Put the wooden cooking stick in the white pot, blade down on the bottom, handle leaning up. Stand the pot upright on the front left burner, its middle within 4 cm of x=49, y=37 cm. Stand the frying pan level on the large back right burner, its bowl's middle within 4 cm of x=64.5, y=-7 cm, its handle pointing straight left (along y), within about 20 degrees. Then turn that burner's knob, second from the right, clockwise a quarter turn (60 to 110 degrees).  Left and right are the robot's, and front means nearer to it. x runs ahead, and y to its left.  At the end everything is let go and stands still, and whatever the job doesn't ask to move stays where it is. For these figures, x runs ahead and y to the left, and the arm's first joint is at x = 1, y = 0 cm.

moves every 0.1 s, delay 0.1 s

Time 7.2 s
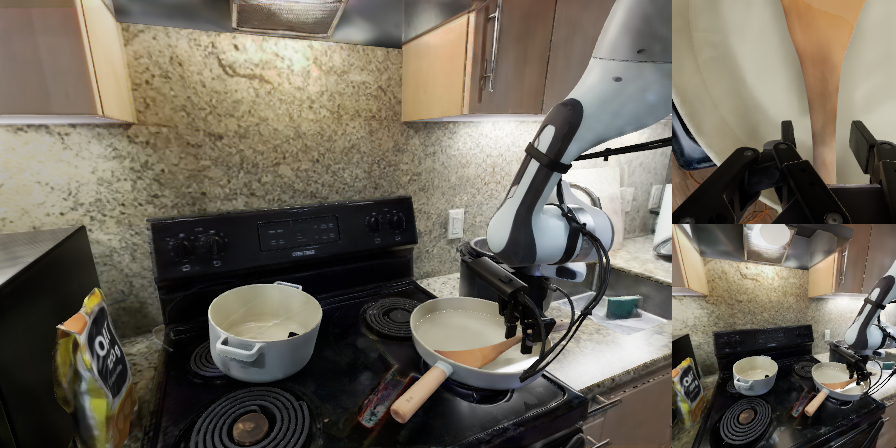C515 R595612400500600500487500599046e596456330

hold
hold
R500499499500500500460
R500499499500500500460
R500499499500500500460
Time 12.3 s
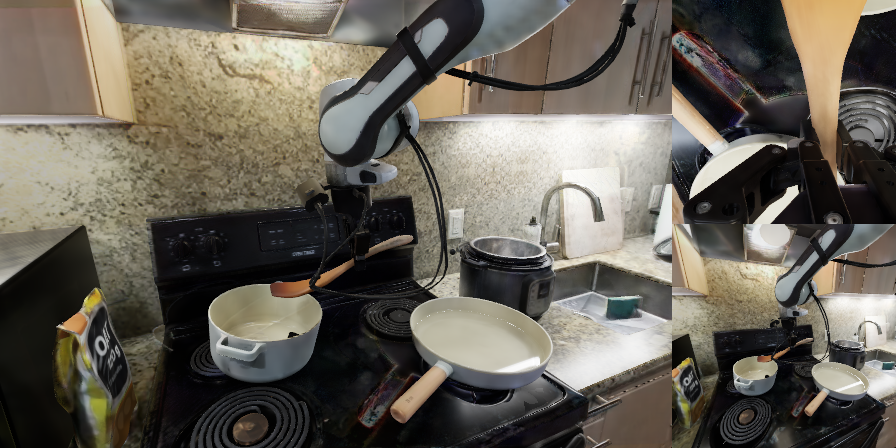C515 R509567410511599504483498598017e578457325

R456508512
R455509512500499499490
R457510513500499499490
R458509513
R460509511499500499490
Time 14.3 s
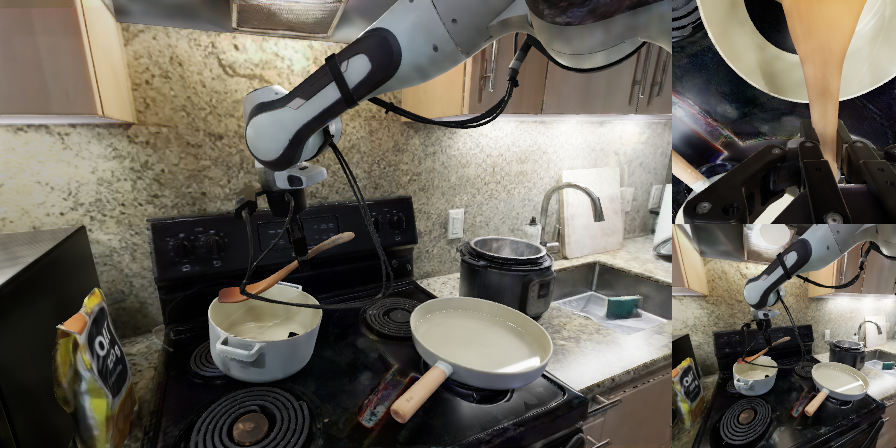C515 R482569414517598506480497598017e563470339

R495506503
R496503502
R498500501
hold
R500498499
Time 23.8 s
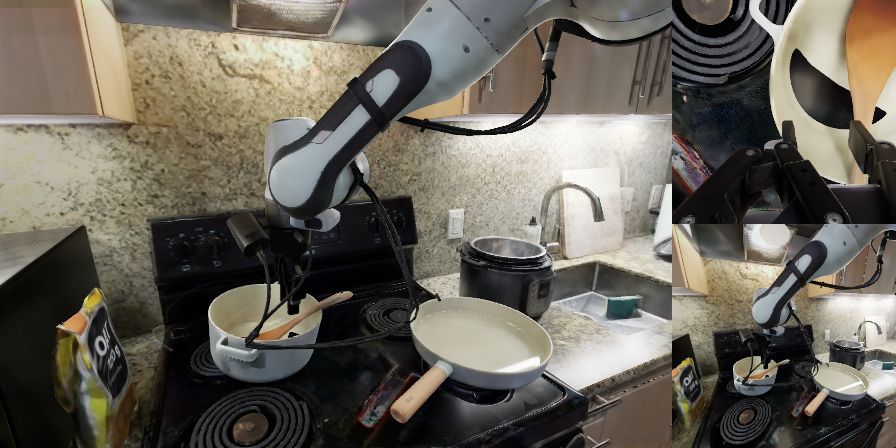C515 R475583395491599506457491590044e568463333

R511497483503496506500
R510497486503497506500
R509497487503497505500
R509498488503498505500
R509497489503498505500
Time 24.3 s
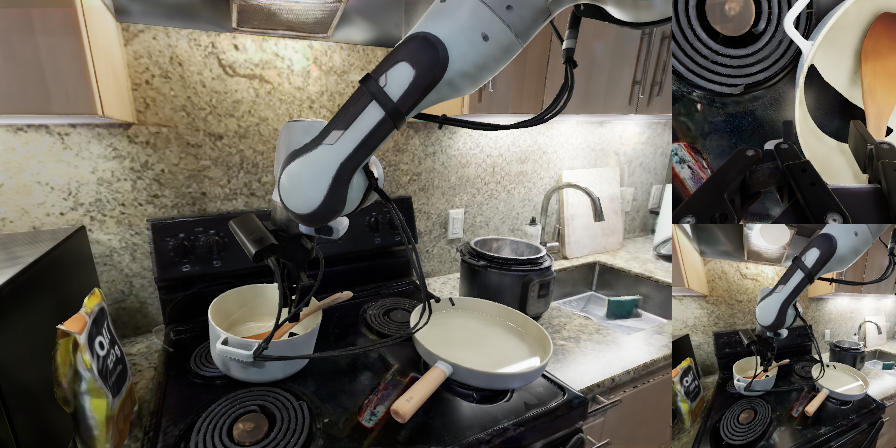C515 R475583390486599505452488587044e571461330

R508497490503498505500
R509497493503499504500
R509497496503500503500
R509496498503500502500
R508496499503500502500
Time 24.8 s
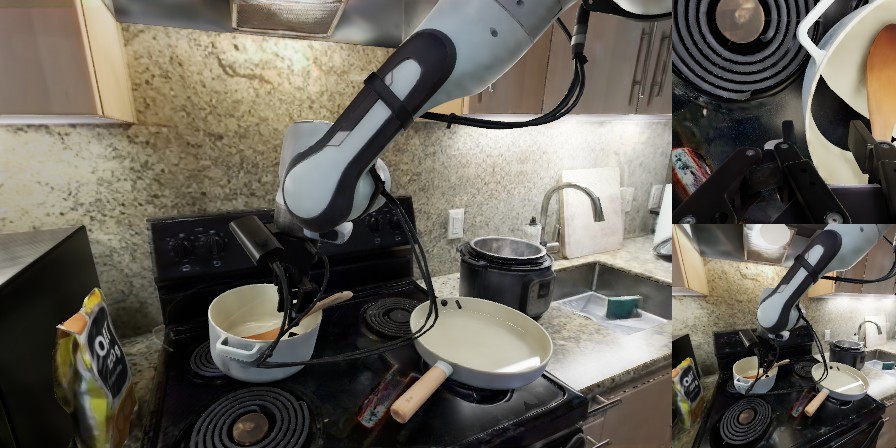C515 R476583387483598505450487586044e572460328

R508496499503501502500
R508496499502501502500
R508497499
R506498499
R503499499
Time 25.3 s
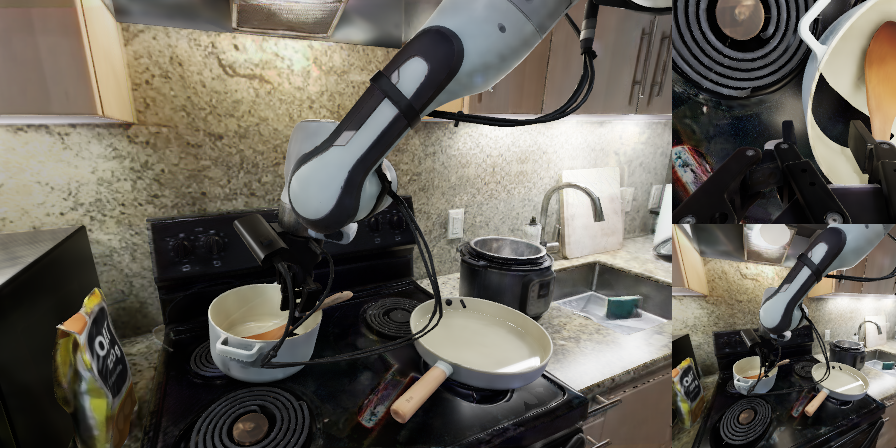C515 R478582387482598507451484586044e573459327

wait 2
R498500501
R498500501
R498500501
R498500501
R498500501
R498500501
R498500501
R498500501
R498500501
R498501501
R498501501
hold
R499502500
R499502500
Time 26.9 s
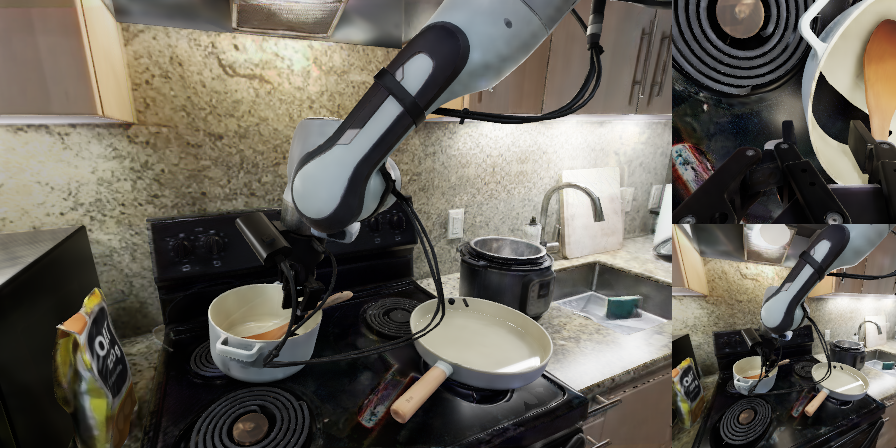C515 R478582387481598508452484586044e573458326

hold
hold
hold
hold
R499514501
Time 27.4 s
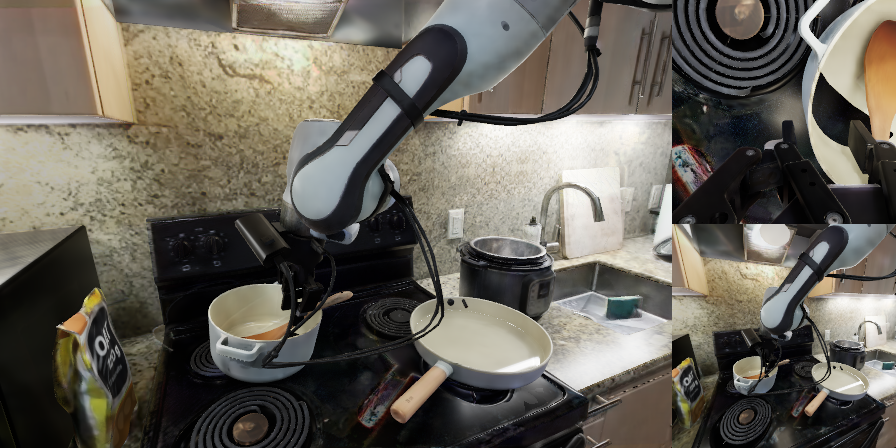C515 R477583387481598507452484586044e573459327

R497528501
R497527502
R495531504
R493530506
R492528506
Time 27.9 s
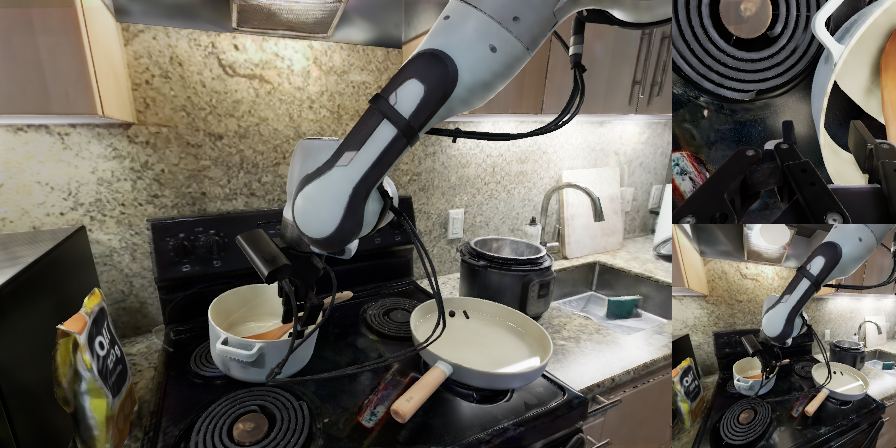C515 R477593387482598505450486585044e570462332

R492524505502502501500
R493520505502502501500
R494516505502502500500
R495513505503502500500
R495511505503503500500
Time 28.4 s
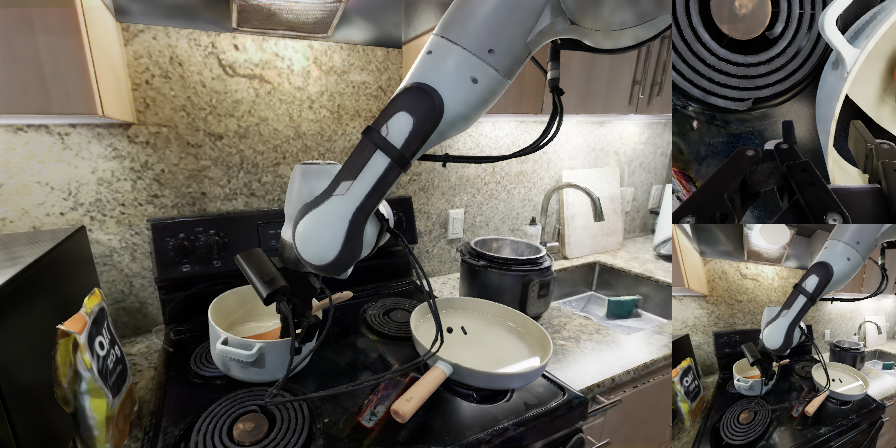C515 R475599388482598505449487585044e567466336

R496510504503503501500
R496510504502502501500
R497510504502502501500
R498507504502502500500
R498505504503502500500
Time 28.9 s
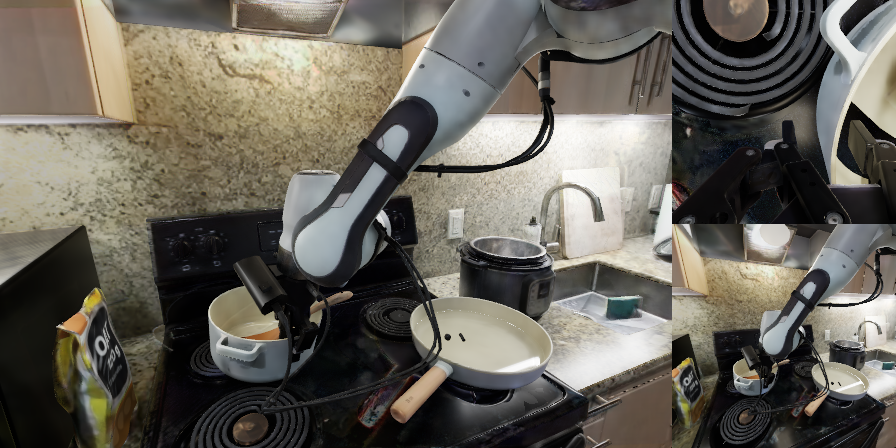C515 R475603388482598505450487585044e565468338

R498502504503502500500
R498501503503502501500
R499500503502502501500
R499501503502502500500
hold
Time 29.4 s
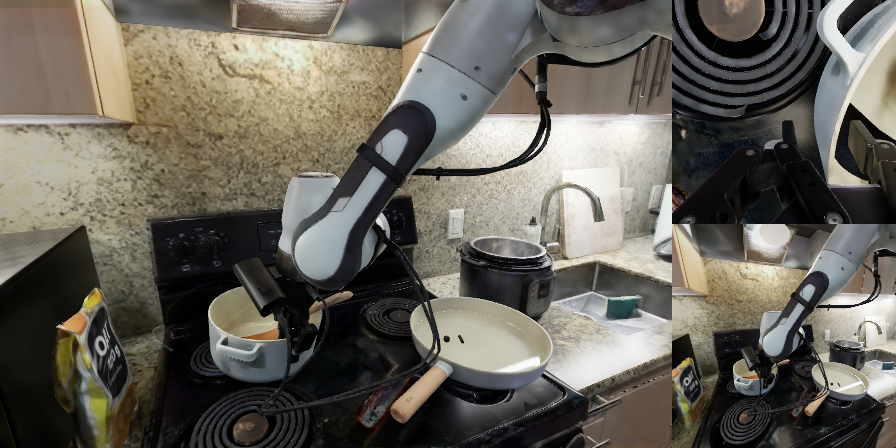C515 R474603389482598506450485586044e564468338

hold
hold
hold
hold
hold
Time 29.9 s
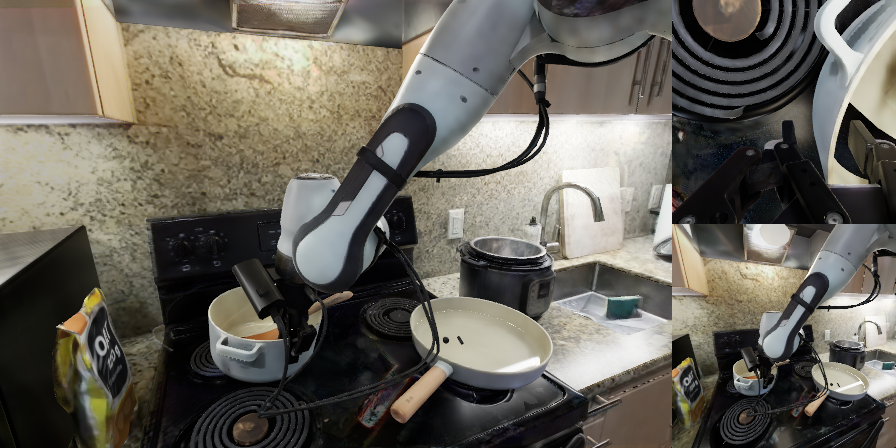C515 R474603389482598507451485586044e564468338

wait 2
R500499500500500500460
R500499500500500500460
R500499500500500500460
R501500499500500500469
R501500499500500500479
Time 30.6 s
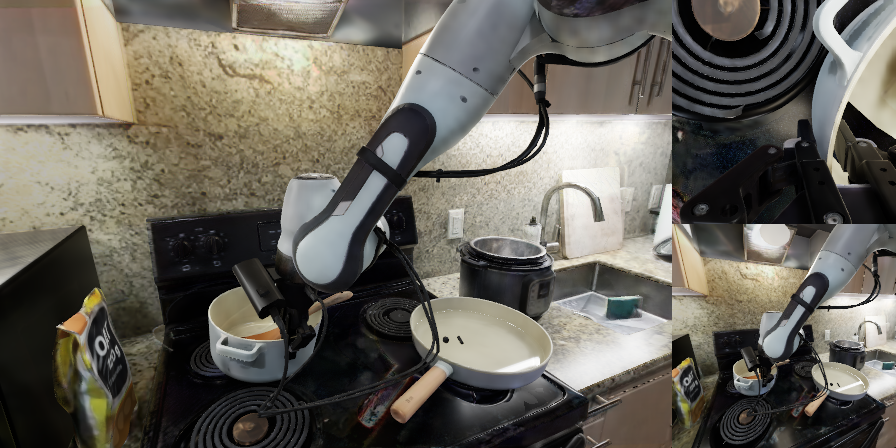C515 R474603389482598507451484586009e564468338

R501500499500500500489
R501500499500500500493
R501500499500500500493
R501500499500500500493
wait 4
R502490498502500499493
R503480496504500497493
R505468492507501495494
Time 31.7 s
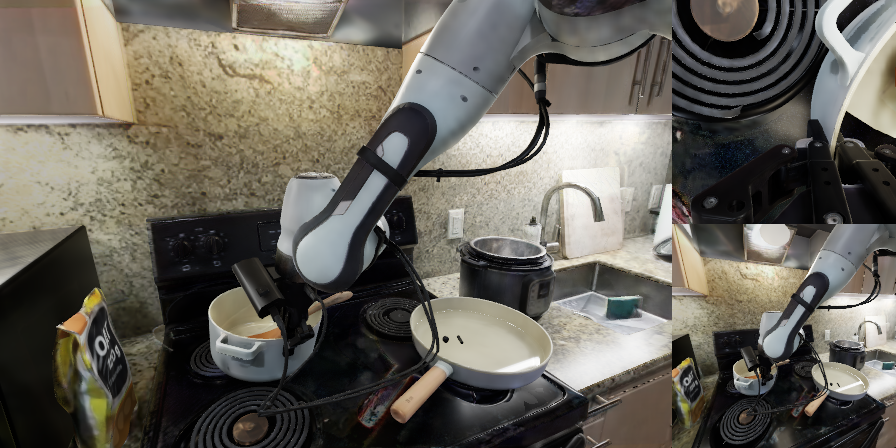C515 R473602389482598509451483586006e564467336

R507457487509501494494
R507453475509501494494
R507451464509500495494
R506455468508500497494
R505461467507500499494
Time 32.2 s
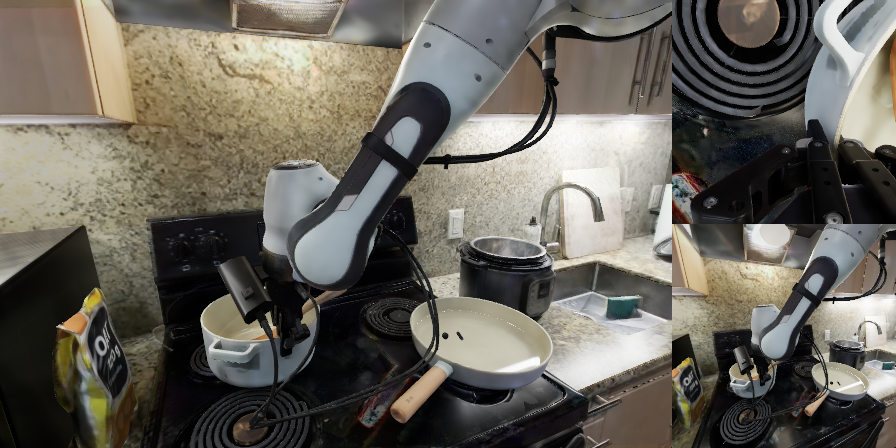C515 R474596377490598514450483585006e564463328

R505466466506500501494
R505470467505501501494
R504472464505500502494
R502472461505500502494
R500471462505500503494
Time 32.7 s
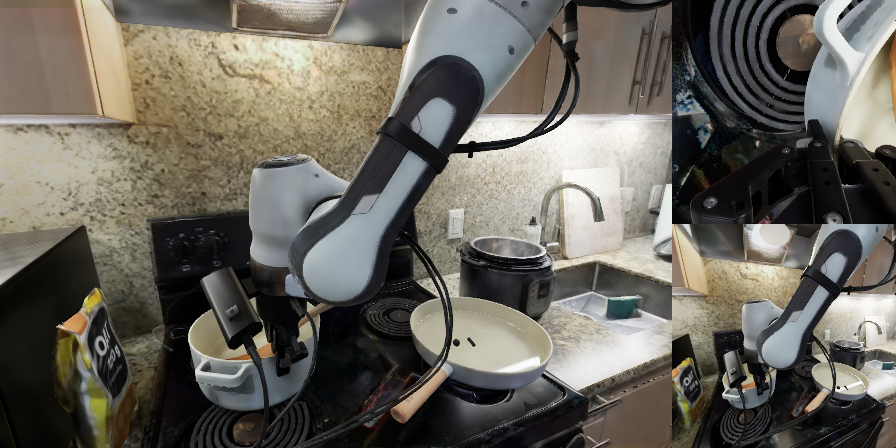C515 R475595364492599515450483585006e565459321

R499471460505500504494
R498470459505500504494
R498471462505500504494
R498475462504499504494
R498478466504499504494
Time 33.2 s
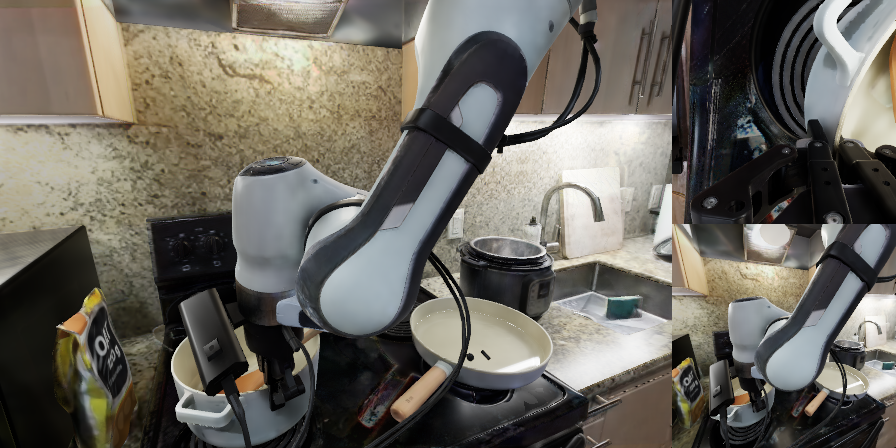C515 R475595345493599515450483585006e566457315

R497481472505499504494
R496486483505500504494
R495490492504500505494
R494492498504500505494
R493492501503499505494
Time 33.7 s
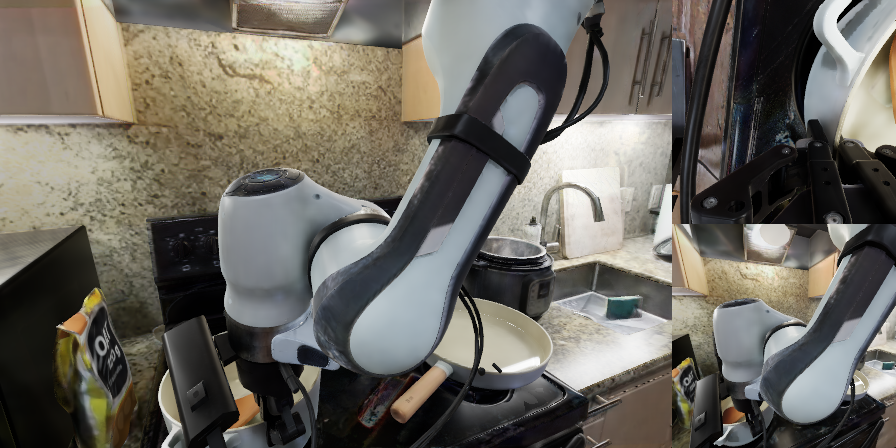C515 R476598337493598517450482585006e566457312

R493494502500499503494
R493496502498499501494
R494497502496499500494e497501496
R493497503496499500494e496501496
R494500502495498498494
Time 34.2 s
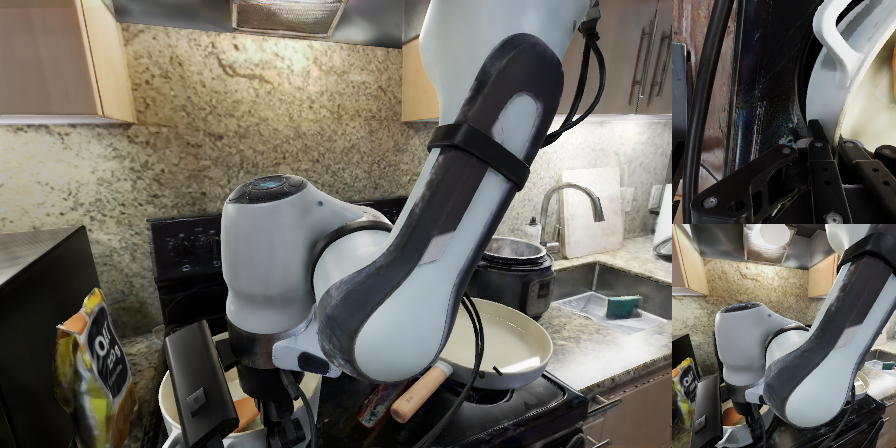C515 R476599337493599514452484586006e565457313

R495503501493498497494
R496503502494498497494
R497503502496498497494
R499503502497498497494
R500503502498498497494
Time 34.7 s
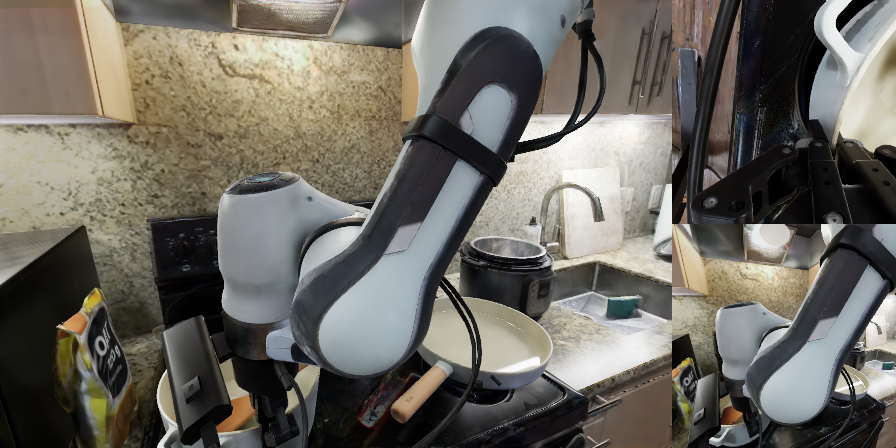C515 R474599337493599511452487587006e564457313

R501503501498498498494
R501503501498498498494
R501503501498498498494
R501503501
R501503501
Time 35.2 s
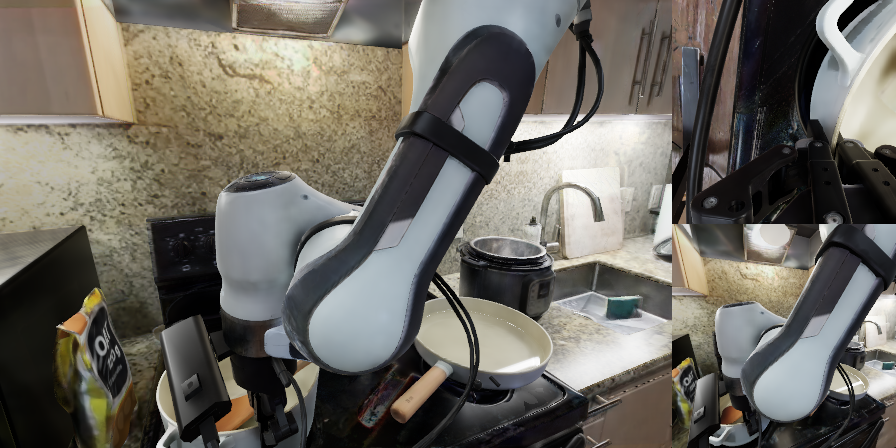C515 R474599337494599509450489586006e564458313

R502503500
R502503499
R503503499
R503503499
R503503499499500499536
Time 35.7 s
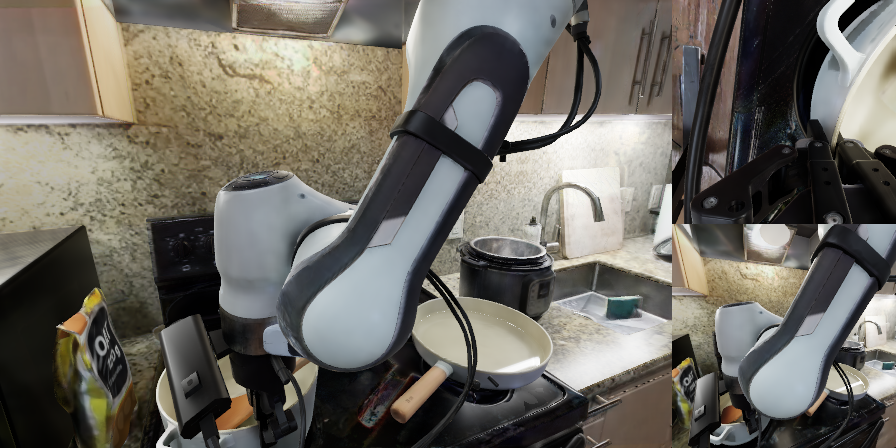C515 R474599338494599509450489586007e563458313

R503503499499500499536
R502502499500500499534
R500499498500500500525
R498495498501500501515
R498494498501500501506
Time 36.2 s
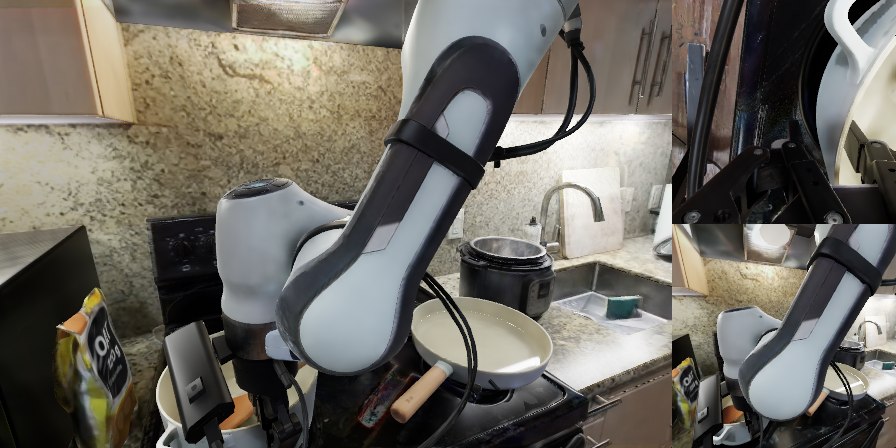C515 R475601337496600508449491586043e562459314

R499494499
R501495500
R502496501
R503497501
R503498501
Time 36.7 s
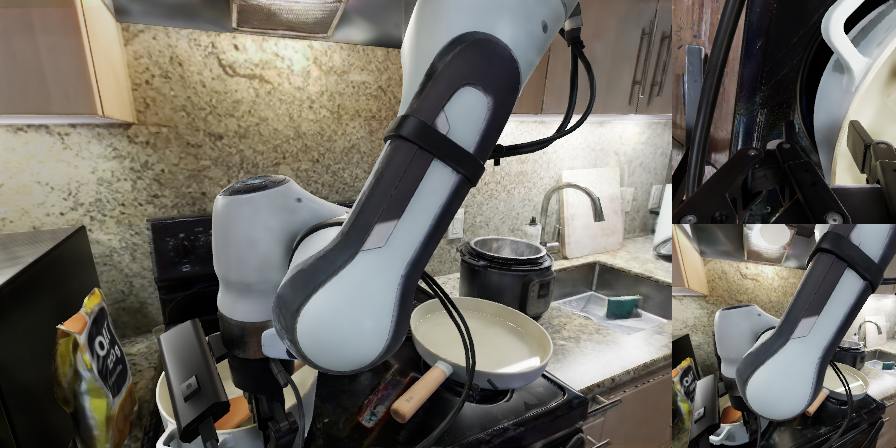C515 R474600337495600508449491586042e563458314

R504499500
R504500499
R503486499
R503472499
R505451501
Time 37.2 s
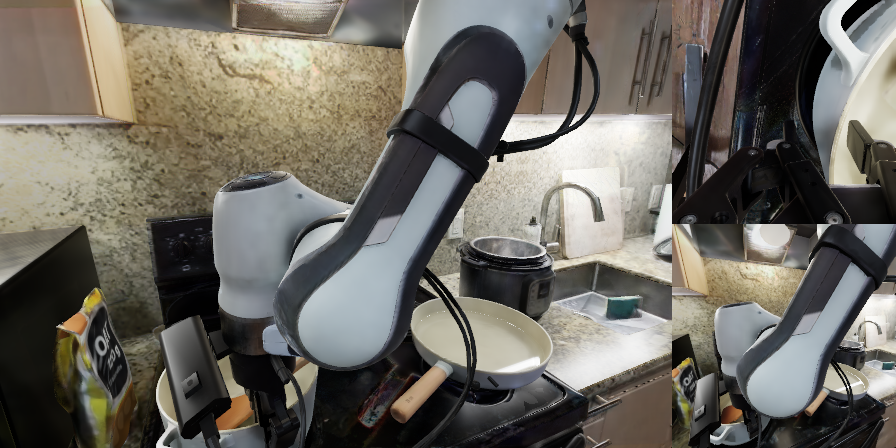C515 R474598338496600509450490586042e566457312

R508435503
R521444509499496500500
R532459514498494500500
R541476517498493500500
R533491513498494500500
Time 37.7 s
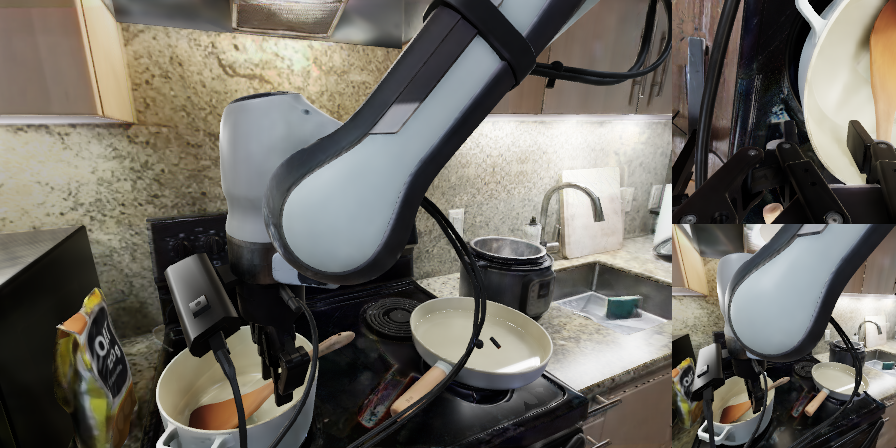C515 R481579341496600509448491585042e578452304

R534497514498494500500
R535500515497494500500
R539500518496493500500
R530499515497494500500
R531497516497494501500
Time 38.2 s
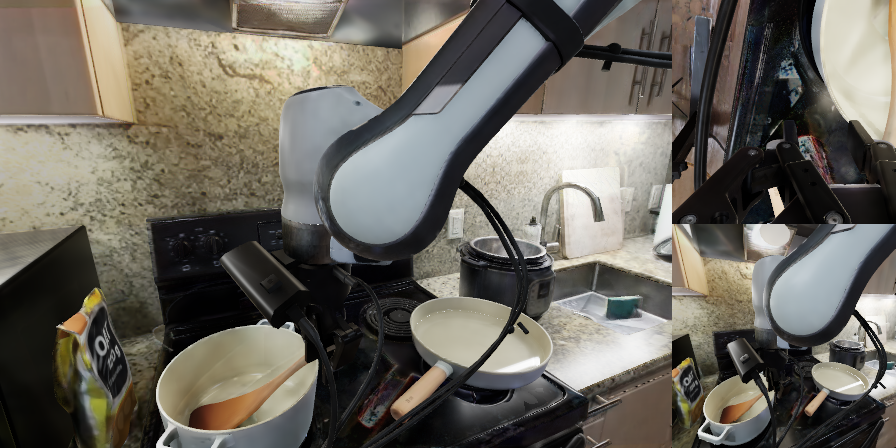C515 R496579348498600507444494582042e586450299

R532497516497494501500
R538497518497493501500
R530497515498494501500
R531497515498494501500
R533498515498494501500
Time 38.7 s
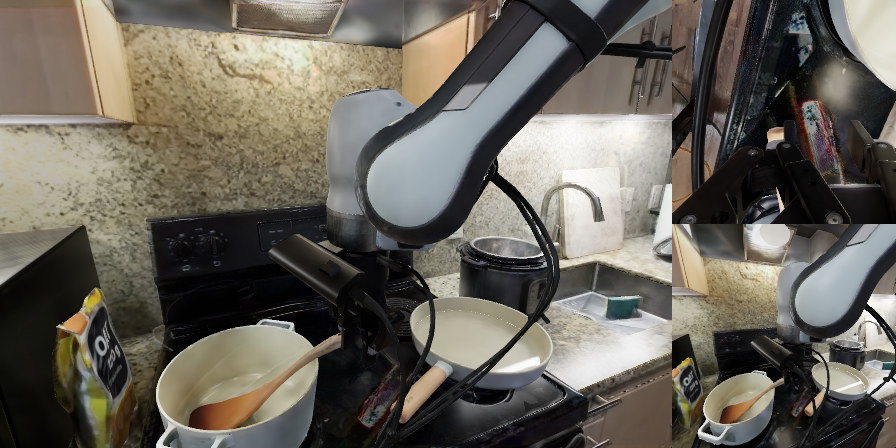C515 R509579355499600505439495579042e592449296

R538498517497494501500
R530498514497495501500
R531498514497495501500
R533499514498494501500
R538500516498494502500
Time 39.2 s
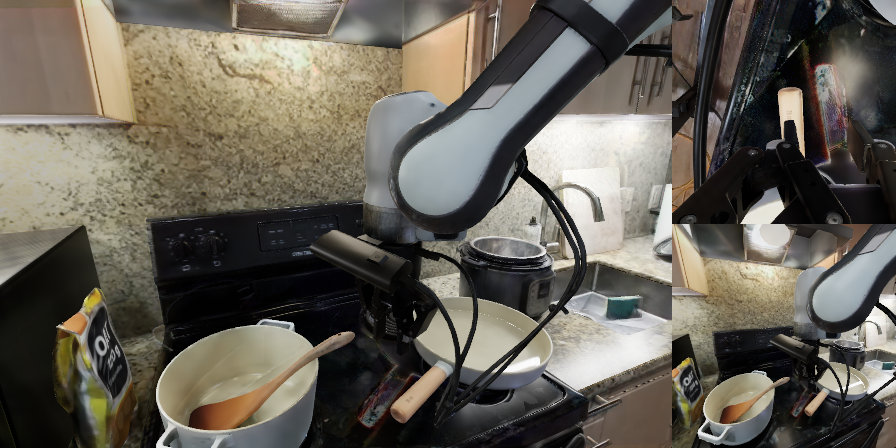C515 R523579361501600503436498577042e598449294

R530499513498495502500
R532499514499495502500
R534499514499495501500
R540500517499494501500
R532500514499495501500
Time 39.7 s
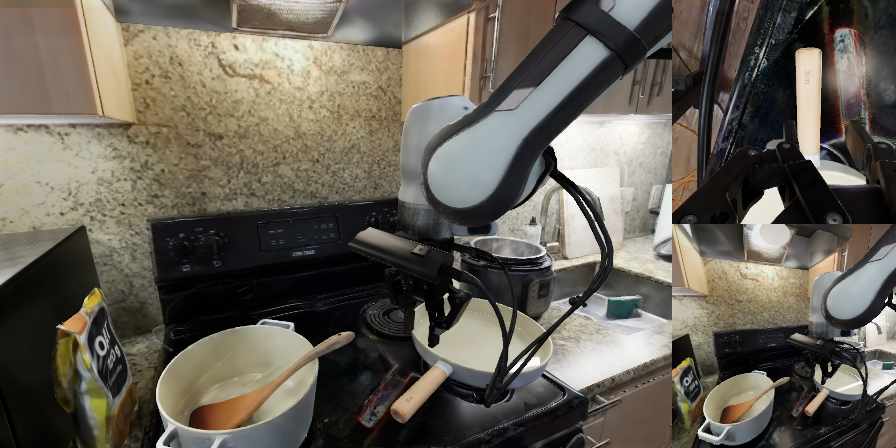C515 R536580366500600501434499575042e602449292

R534500515500495501500
R536501515500495501500
R541501517500495501500
R533501514500496501500
R534501514500496501500
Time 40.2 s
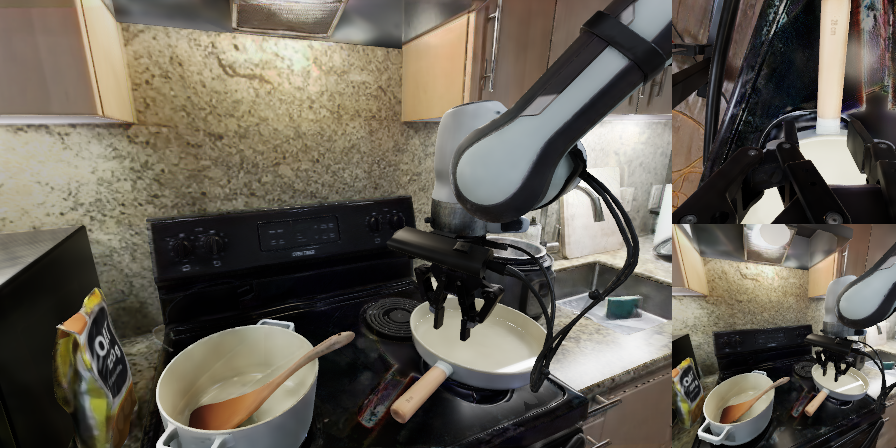C515 R550582370501600500432500573042e606450290

R536502514500495501500
R541503516500495502500
R533502513501496502500e504501493
R534502513501497502500e503501493
R536503514502496502500
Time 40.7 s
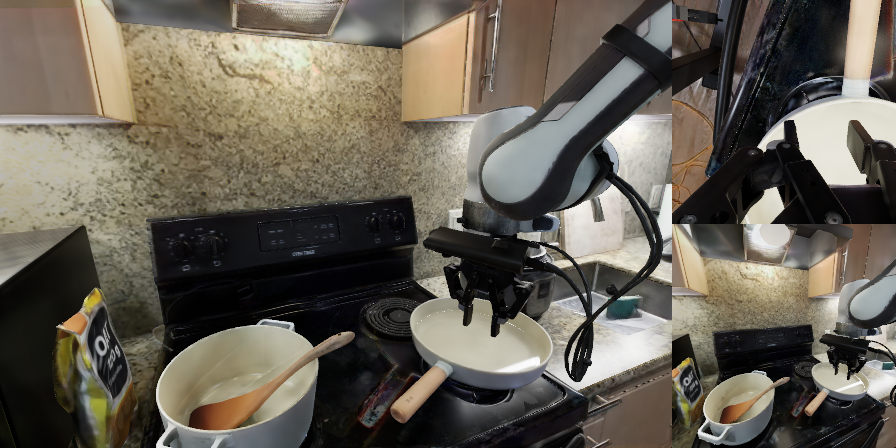C515 R564583374501600499431501572042e608450288

R541504516502496502500
R532503515502497502500
R533504516502497502500
R535505517503497502500
R541506519503496502500
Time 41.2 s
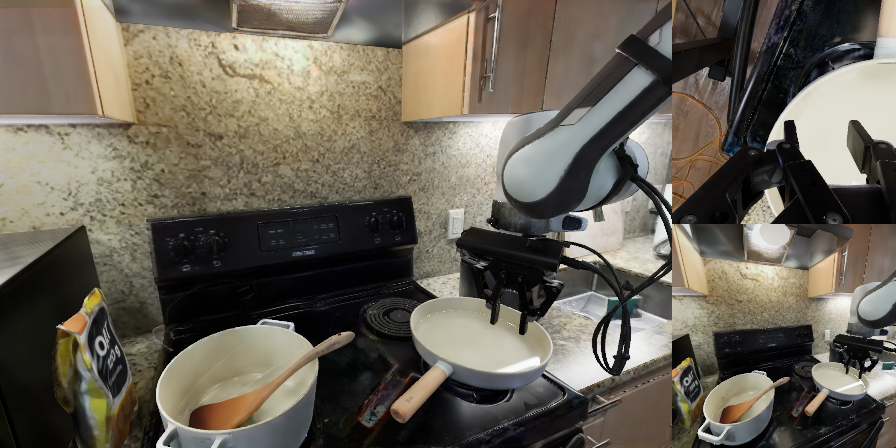C515 R576584376501600498431502572042e608450287

R533506517503497502500
R533507517503497502500
R532507517503497502500
R533508518503497502500
R532508517503497501500
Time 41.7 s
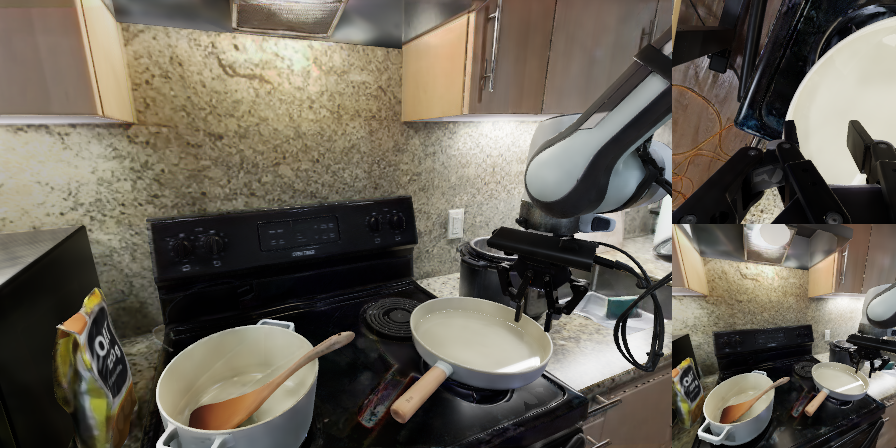C515 R589586379499600499430500572042e609450287

R527507517502497501500
R523506516502497500500
R519505517502497500500
R518504517503497500500
R517503517503497499500
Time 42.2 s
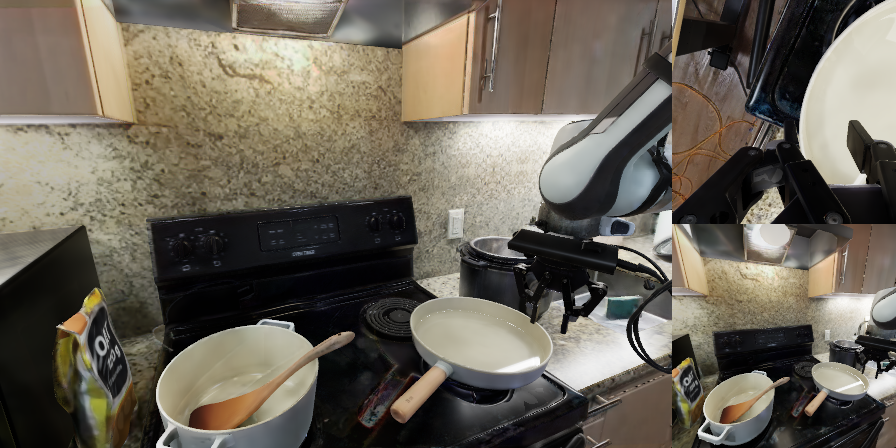C515 R595587380498600499430499571042e609450288

R517503517503497499500
R517503517502497499500
R517503517502498500500
R515503516502498500500
R513502515502498499500
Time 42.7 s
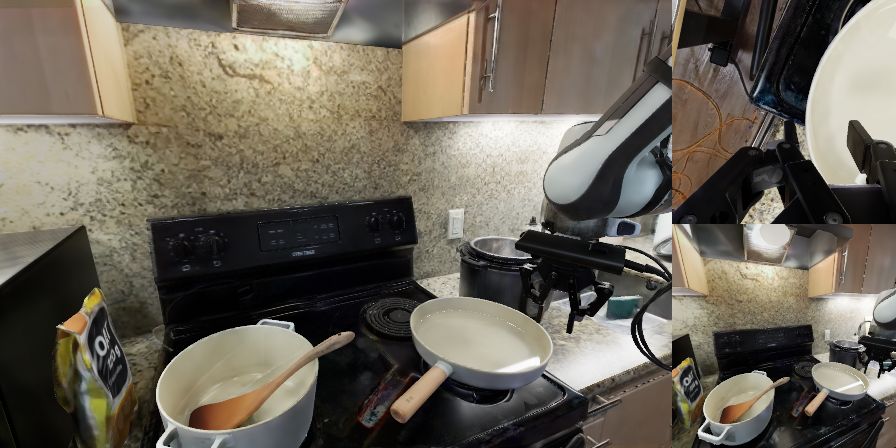C515 R599588381498600499430499571042e609450289

R510502514502498499500
R508501514503498499500
R508501514503497499500
R508501514503497499500
R507502511
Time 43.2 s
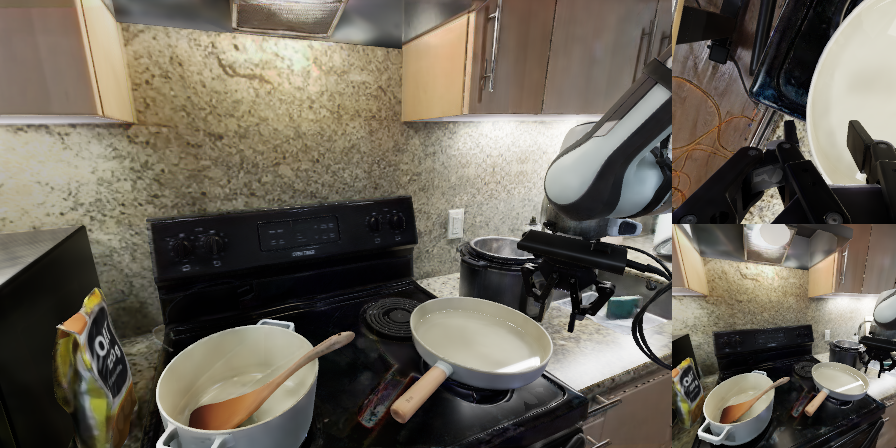C515 R600588383498600501429498570042e609450290

R505502508
R503501504
hold
hold
R498499499
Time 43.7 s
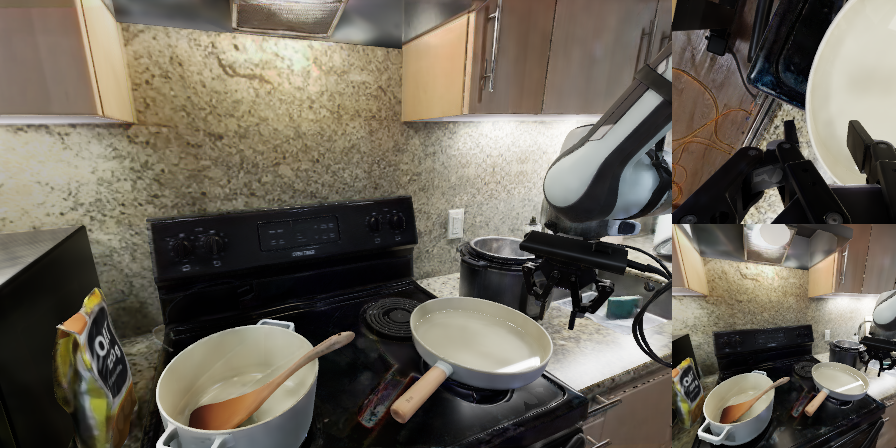C515 R602589385499600502428499569042e609450293

R498499499
R498499499
R498499499
R498499499
R498499499
R498499499
R498499499
R498499499
R498499499
hold
hold
R499501498
R500501498
R500501498
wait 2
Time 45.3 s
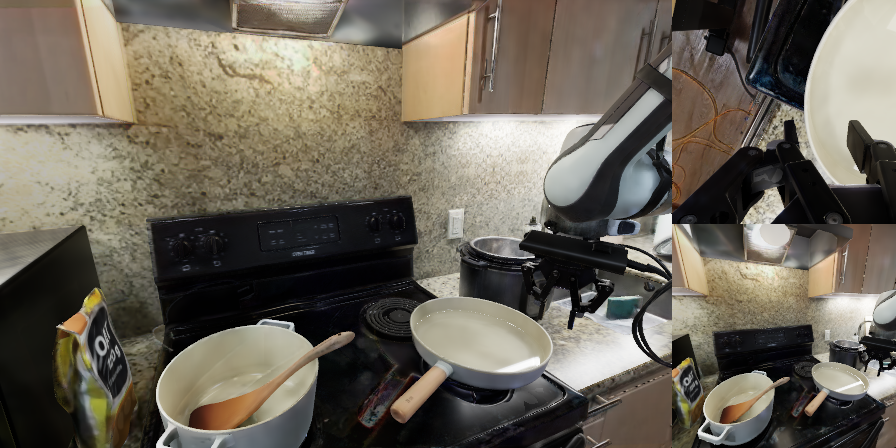C515 R601589385499600502428498569042e608450294

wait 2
R500510501
R501520501500499500500
R501534503
R502543504499497500500
R503543504498497499500
R505540505498498498500
R506535506499498498500
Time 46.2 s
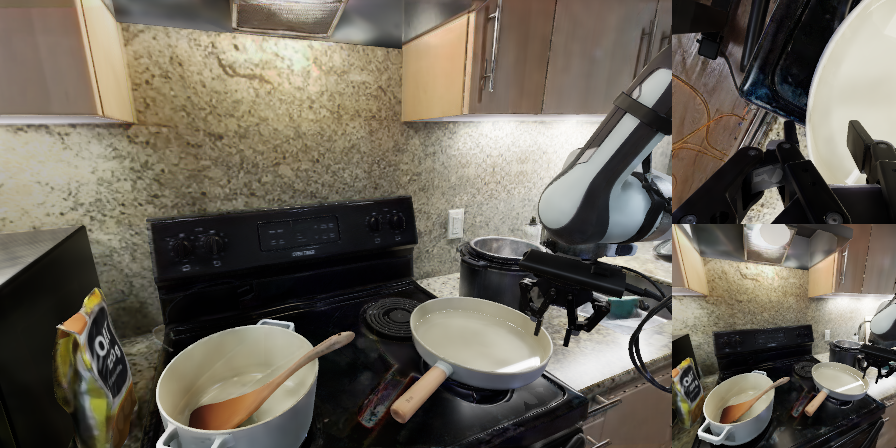C515 R600600384497600502427496568042e605450304

R506530507
R507525507
R507518507499499497500
R507515508499499497500
R506513508
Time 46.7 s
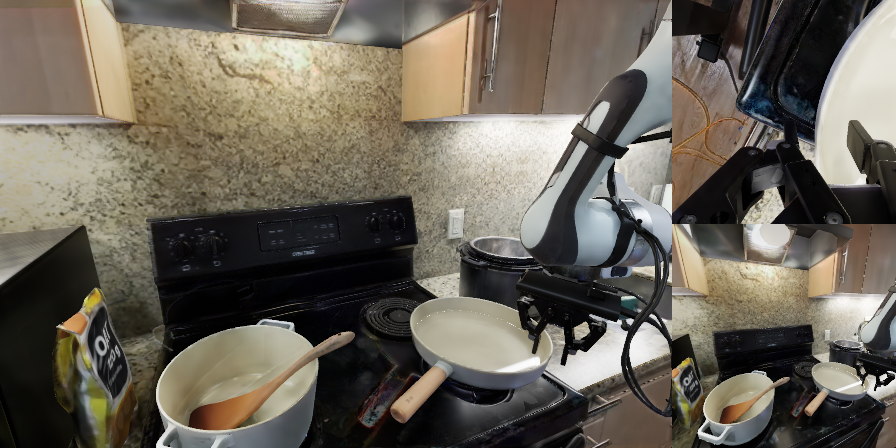C515 R600607384497600501427497568042e599451315

R506513508
R505514508
R504514508
R503513508
R503511507
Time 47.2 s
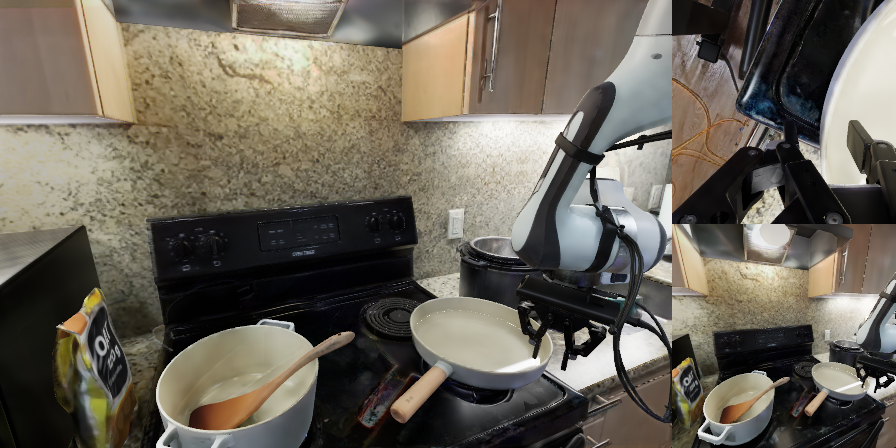C515 R601610384497600501427497568042e596452319

R503508507
R503506507
R502505507
R502505506
R502505505
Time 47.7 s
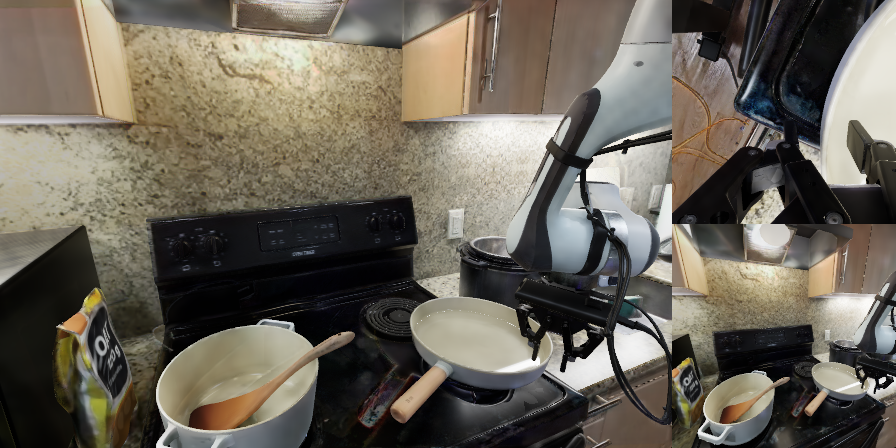C515 R601611385498600501426497568042e594453321

R503504503
R503502502
R502501501
hold
hold
